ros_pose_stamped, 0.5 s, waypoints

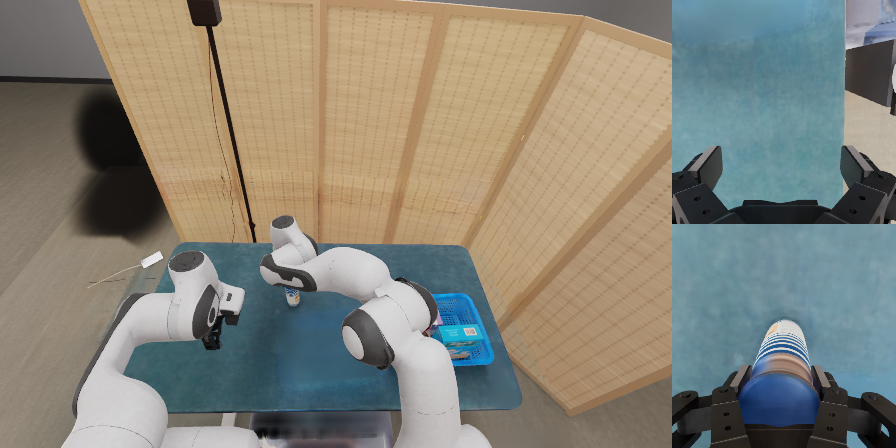R 565 147 149, 0 0 -100, 18 -98 0, 43. L 297 292 298, 0 0 -100, -100 0 0, 85. Camera -85 -13 1155, 69 0 -72, 3 -100 3
right_pose: {position: {x: 0.5654, y: 0.1467, z: 0.1488}, orientation: {x: -0.996, y: -0.091, z: 0.002, w: 0.001}}
right_gripper: {position: 0.0435}
left_pose: {position: {x: 0.2968, y: 0.2924, z: 0.2978}, orientation: {x: 0.706, y: -0.708, z: -0.001, w: 0.002}}
left_gripper: {position: 0.0849}

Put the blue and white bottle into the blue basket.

right_pose: {position: {x: 0.5656, y: 0.1488, z: 0.2245}, orientation: {x: -0.996, y: -0.090, z: 0.003, w: 0.000}}
right_gripper: {position: 0.0034}
left_pose: {position: {x: 0.2969, y: 0.2925, z: 0.2978}, orientation: {x: 0.706, y: -0.708, z: -0.001, w: 0.002}}
